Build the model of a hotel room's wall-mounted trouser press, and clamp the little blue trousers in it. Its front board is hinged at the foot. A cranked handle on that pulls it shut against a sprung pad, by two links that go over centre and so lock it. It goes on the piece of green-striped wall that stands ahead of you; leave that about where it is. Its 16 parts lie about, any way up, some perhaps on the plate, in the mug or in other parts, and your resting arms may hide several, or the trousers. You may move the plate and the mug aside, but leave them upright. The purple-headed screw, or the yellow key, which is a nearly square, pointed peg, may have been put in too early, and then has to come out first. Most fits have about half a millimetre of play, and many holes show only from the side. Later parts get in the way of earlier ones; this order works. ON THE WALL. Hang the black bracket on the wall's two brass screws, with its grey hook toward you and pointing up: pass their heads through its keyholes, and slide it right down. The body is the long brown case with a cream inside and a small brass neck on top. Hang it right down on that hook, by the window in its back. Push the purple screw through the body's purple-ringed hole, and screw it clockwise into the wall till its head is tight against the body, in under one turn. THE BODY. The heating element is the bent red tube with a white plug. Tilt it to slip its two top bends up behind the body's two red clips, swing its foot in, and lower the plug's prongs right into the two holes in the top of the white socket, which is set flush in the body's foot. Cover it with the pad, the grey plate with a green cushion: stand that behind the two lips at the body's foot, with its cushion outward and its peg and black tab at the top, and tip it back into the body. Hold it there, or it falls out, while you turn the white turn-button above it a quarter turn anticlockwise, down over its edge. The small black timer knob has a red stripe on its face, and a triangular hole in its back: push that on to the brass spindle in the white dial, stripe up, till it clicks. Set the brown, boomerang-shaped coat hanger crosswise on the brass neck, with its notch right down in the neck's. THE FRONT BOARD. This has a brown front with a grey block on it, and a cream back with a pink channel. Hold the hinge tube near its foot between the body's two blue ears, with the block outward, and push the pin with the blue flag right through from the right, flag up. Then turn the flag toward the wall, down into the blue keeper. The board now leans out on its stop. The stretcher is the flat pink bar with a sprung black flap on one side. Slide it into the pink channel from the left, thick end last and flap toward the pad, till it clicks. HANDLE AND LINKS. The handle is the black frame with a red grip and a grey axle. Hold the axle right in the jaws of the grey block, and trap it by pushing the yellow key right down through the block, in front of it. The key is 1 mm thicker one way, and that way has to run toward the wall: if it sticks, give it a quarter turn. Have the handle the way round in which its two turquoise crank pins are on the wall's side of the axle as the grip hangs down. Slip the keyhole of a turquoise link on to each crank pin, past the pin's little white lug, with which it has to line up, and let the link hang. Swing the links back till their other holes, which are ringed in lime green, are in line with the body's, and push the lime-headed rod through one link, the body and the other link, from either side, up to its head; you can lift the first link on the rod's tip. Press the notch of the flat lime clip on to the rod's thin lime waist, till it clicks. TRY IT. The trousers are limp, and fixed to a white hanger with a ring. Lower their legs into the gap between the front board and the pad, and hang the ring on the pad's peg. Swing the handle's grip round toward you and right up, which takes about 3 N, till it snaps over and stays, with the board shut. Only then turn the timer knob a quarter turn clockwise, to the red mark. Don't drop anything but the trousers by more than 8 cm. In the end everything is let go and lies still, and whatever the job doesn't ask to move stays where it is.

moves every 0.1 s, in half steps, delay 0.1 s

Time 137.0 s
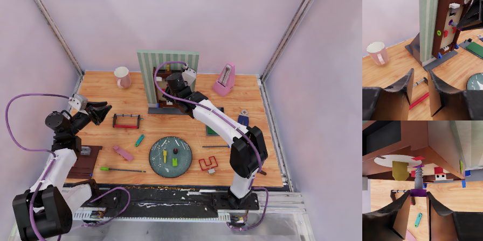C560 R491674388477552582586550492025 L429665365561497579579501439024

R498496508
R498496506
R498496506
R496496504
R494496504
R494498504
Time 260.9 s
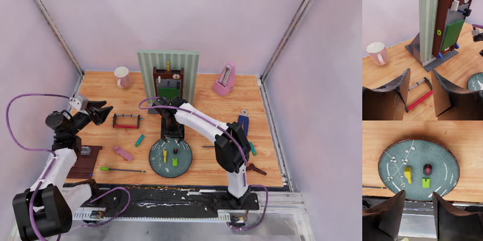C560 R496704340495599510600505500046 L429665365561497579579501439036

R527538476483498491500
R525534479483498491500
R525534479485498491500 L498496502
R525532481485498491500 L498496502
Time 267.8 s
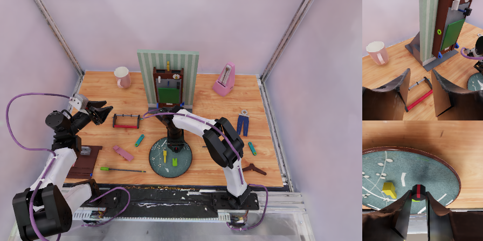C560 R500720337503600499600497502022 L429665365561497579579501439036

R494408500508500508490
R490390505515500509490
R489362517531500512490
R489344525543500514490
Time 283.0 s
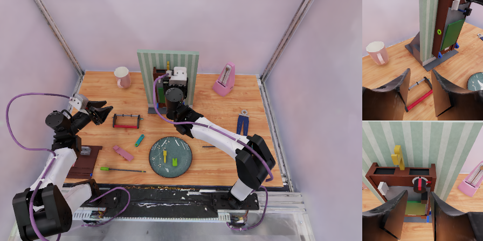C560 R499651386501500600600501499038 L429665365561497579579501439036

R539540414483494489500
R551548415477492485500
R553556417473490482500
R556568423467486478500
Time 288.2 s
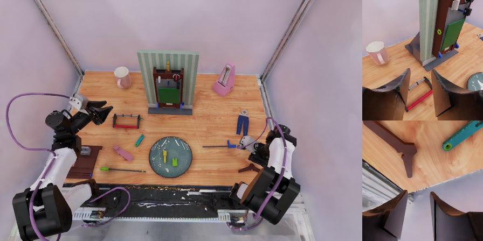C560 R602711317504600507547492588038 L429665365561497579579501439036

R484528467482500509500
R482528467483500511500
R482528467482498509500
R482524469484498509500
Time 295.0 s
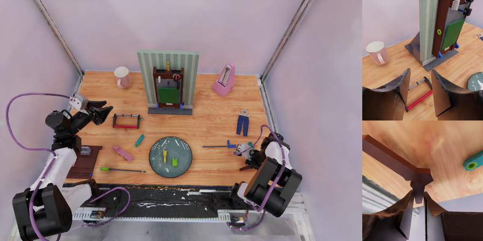C560 R600722314502600502548497588016 L429665365561497579579501439036

R461430510508512502490
R435420524516518501490
R420406541524520501490
R413398551528522500490
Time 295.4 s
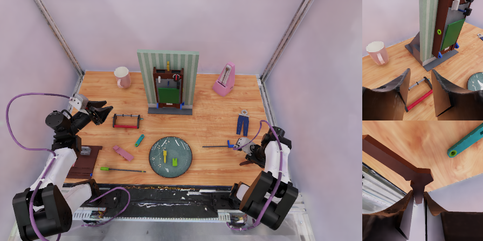C560 R596711317505599510549489586016 L429665365561497579579501439036

R411398551530522502490
R411402551530520504490
R413406553530518504490
R417404559532516502490
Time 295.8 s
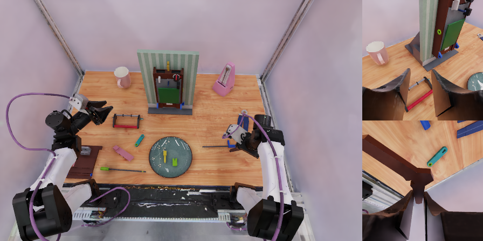C560 R582695327504596528550474582016 L429665365561497579579501439036

R420404565536516500490
R422402569538514498490
R424404572540514498490
R424406580542514498490
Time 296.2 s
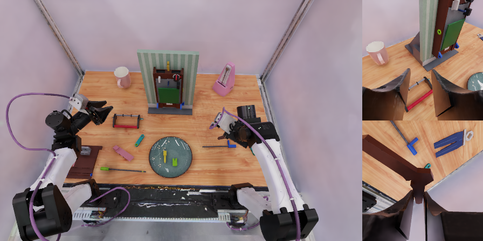C560 R567681336501590543549462578016 L429665365561497579579501439036

R425404586548514497490
R421400595552514499490
R417394599558514499490
R416390603560514501490
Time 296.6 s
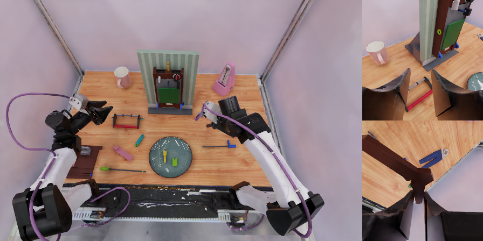C560 R553669345501582557547449572016 L429665365561497579579501439036

R414388603562512500490
R412388603564512502490
R410386603566512502490
R406384604570514504490
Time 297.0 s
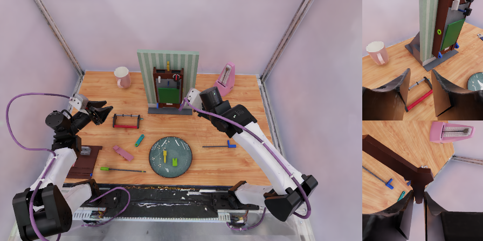C560 R540657357501568574545434560016 L429665365561497579579501439036

R406380604570514504490
R413386595568512504490
R423390585564512504490
R430396574560512505490
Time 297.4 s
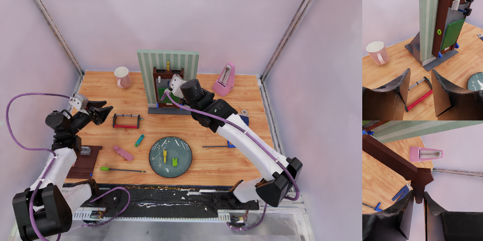C560 R526647370502548588544421543016 L429665365561497579579501439036

R432398570558512505490
R430402568556510505490
R428406566554510505490
R426412566552508503490
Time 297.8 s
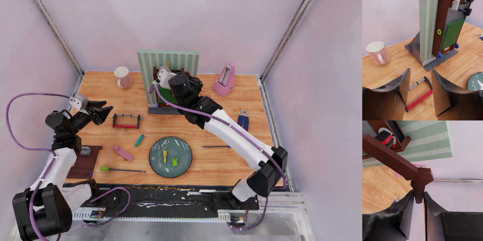C560 R516640380503530595541413526016 L429665365561497579579501439036

R427418562552508505490
R433426554548506505490
R454436535539506508490
R464446528531504508490
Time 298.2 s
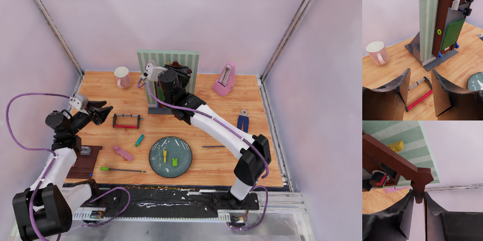C560 R505636390503514599537408512016 L429665365561497579579501439036

R471456524525502509490
R473466524523502509490
R473480524518502507490
R479484519514502507490
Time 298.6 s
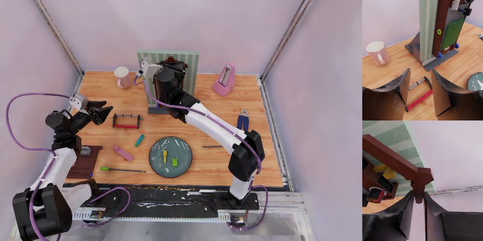C560 R502633393503507600535406505016 L429665365561497579579501439036

R485484513513502509490
R490482507513502511490
R492480504513502513490
R492488502513502513490
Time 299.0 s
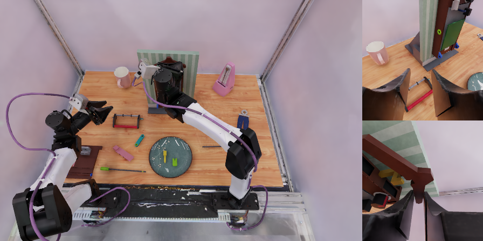C560 R500635395503506600533406505016 L429665365561497579579501439036

R494498502511502511490
R494504502509502510490
R494508502506502508490
R494506502506502508490
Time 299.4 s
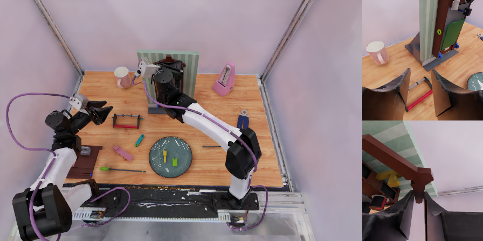C560 R500634395502504600535406502016 L429665365561497579579501439036

R494504502506502508490
R496504502506502508490
R494506502506502506490
R496506502504502506490
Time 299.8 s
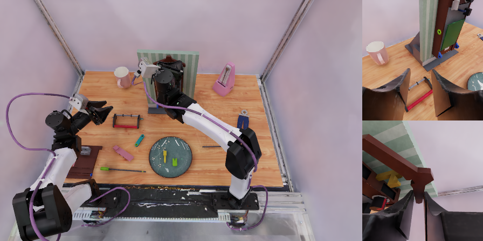C560 R500634395502503600536407501016 L429665365561497579579501439036

R496504502504502504490
hold
hold
hold
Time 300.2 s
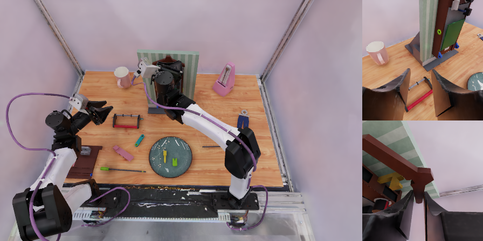C560 R499635396502500600538408499016 L429665365561497579579501439036

hold
hold
hold
hold
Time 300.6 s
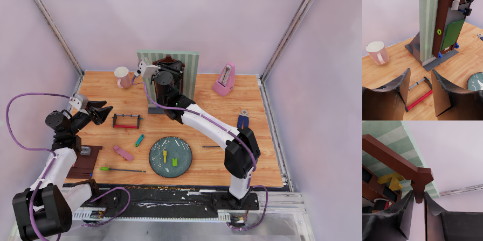C560 R500635396503500600539408499016 L429665365561497579579501439036

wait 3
R496506496
R492512496
R492516496
R492516498
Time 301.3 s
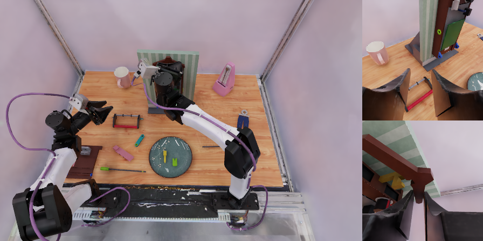C560 R499636395503501600538407499016 L429665365561497579579501439036

R494516500
R496512500
R496504500
R496498500
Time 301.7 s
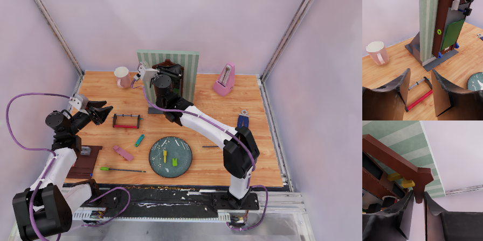C560 R499639395503502600537407500016 L429665365561497579579501439036

R496496498
R496496498
R496496498
R496496500
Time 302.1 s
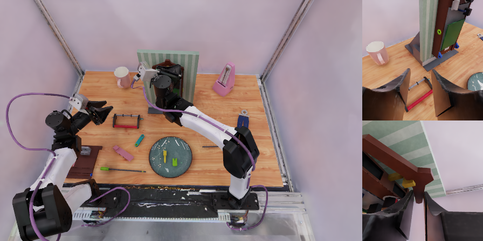C560 R499639395504501600537407500016 L429665365561497579579501439036

R496498500
hold
hold
hold
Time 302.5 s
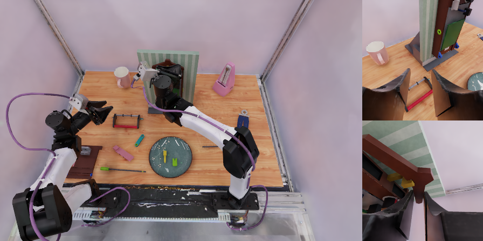C560 R499639395504501600538407499016 L429665365561497579579501439036

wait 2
R498502500
R498504500
R498504500
R498504500
R498504500
R498504500
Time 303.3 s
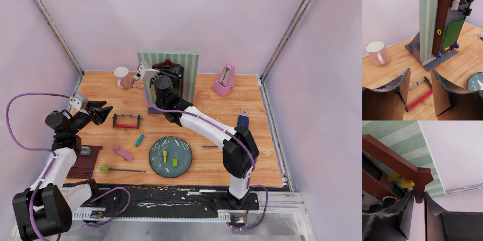C560 R499639395504500600538408499016 L429665365561497579579501439036

R498504500
R498504500
R498504500
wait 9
R498506500498498498490
R498510500496498498490
R498512500
R498514500494498498490
R498518500492498498490
R498522500490498499490
R498522500490498499490
R498522500490498499490
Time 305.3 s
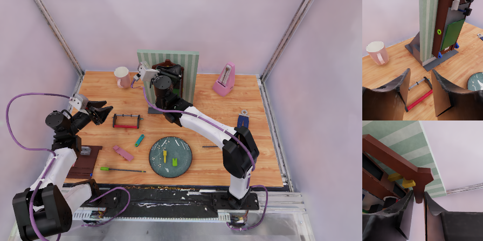C560 R499639395504500600539408499016 L429665365561497579579501439036

R498520500490498497490
R498520500490498495490
R498520500490498495490
R498520500490498495490
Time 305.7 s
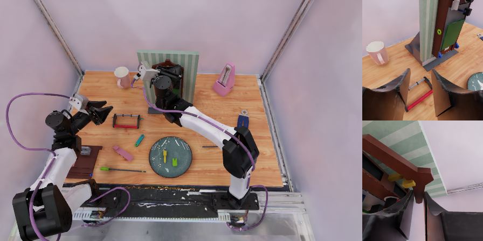C560 R499639395504500600540408499016 L429665365561497579579501439036

R498520500490498495490
R498520500490498493490
R498512500494498492490
R498504500496498492490
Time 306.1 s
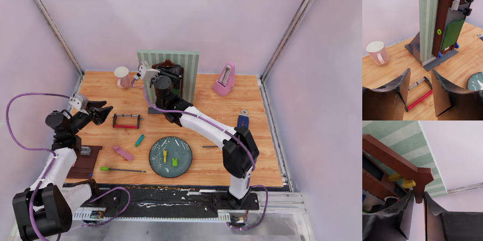C560 R499639395504500600541409499016 L429665365561497579579501439036

R498498500498498492490
R498490500500498492490
R498490500500498492490
R498492500500498494490
R498492500
R498492500
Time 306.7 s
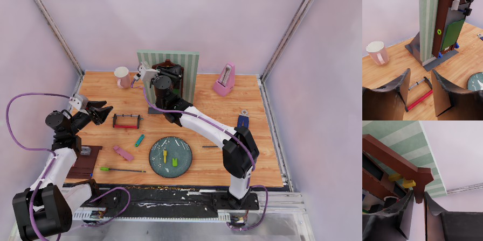C560 R499639395504500600539408499016 L429665365561497579579501439036

R498492500
R498492500
R498492500
R498492500
R498492500
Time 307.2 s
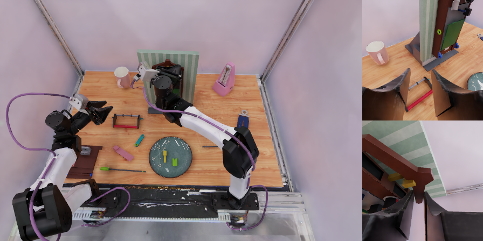C560 R499639395504500600538408499016 L429665365561497579579501439036

R498494500
R498494500
R498494500
R498494500
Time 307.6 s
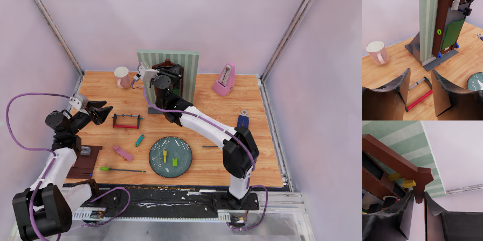C560 R499639395504501600537407499016 L429665365561497579579501439036

R498494500
R498494500
R498494500
R498494500
R498494500
R498494500
R498494500
R498494500
R498494500
R498494500
R498494500
R500494500
R502498502
R504500506
R504500506
R504500506
R504500506
R504500506
R504500504
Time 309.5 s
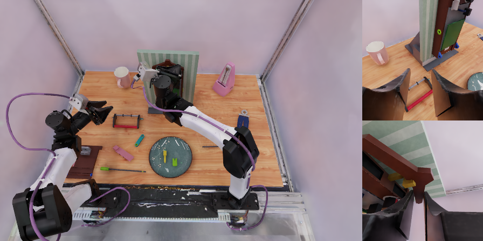C560 R499639395504501600537407500016 L429665365561497579579501439036

R504500504
R506502502
R506502502
R506502502
R506502502
R506502500
R506506502
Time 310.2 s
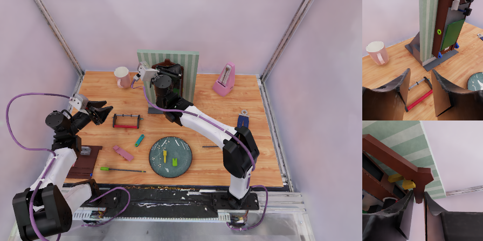C560 R498639396502501600537407500016 L429665365561497579579501439036

R504510500498502502490
R504514500496500500490
R504516500494500500490
R504520500492500500490
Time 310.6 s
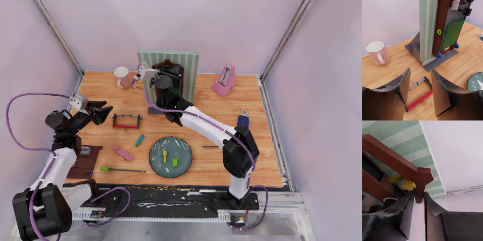C560 R498639396502500600538408499016 L429665365561497579579501439036

R504524500490500499490
R502524500490500499490
R502522500490500497490
R502522498492500494490
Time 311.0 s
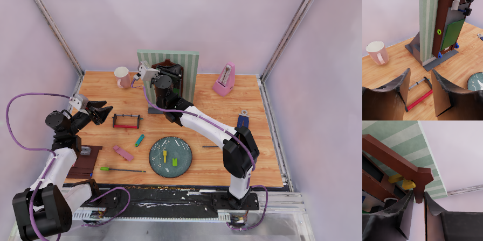C560 R498639396502500600541409499016 L429665365561497579579501439036

R502522500492500492490
R502522500492500492490
R504522500492500492490
R502522500492500492490
R502522500492500492490
R502514498494500492490
R502506498496500492490
R502500498498500492490
R504492500500500492490
R504492500500500492490
R504494500500500492490
R502494498
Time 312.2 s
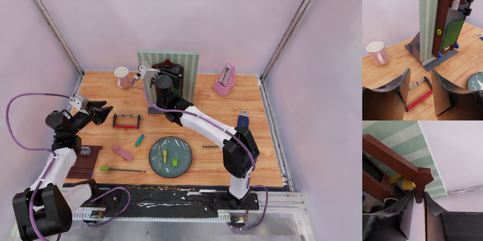C560 R498639396502500600540408499016 L429665365561497579579501439036

R502494498
R502494498
R502494498
R502494498
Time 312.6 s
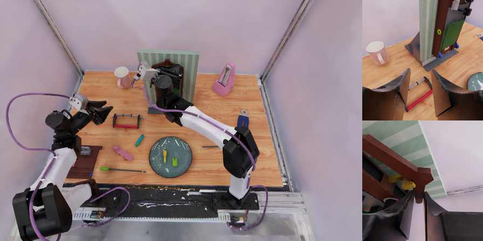C560 R498639396502500600539408499016 L429665365561497579579501439036

R502494498
R504496500
R502496500
R502496498
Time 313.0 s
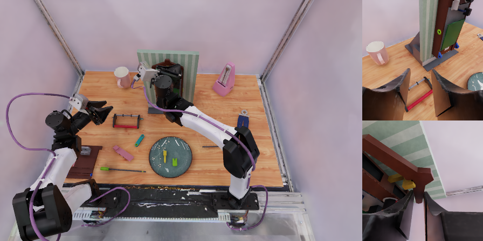C560 R498639396502501600537407500016 L429665365561497579579501439036

R502496498
R502496498
R504496500
R504496500
R504496500
R504496500
R502496500
R504496500
R502496500
R502496500
R502496498
R502496498
R502496500
R504496500
R500500498
R498502494
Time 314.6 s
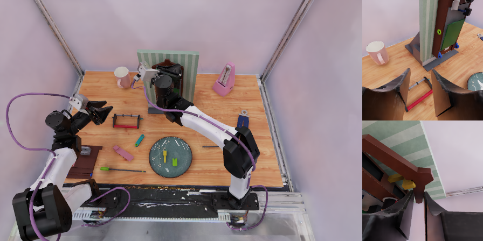C560 R498639396501501600537407500016 L429665365561497579579501439036

R498502496
R500502496
R500502496
R500502496
R500502496
R500502496
R500502496
R500502496
R500502496
hold
R498502498
hold
R500504498
R500504498
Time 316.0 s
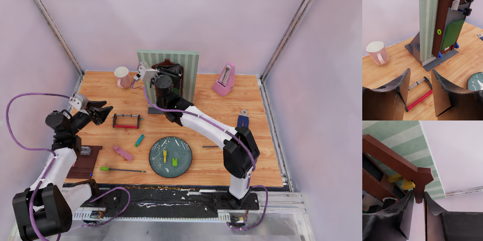C560 R498639396501501600537407500016 L429665365561497579579501439036

hold
R500504498
R500504498
R500504498
R500504498
R500504500
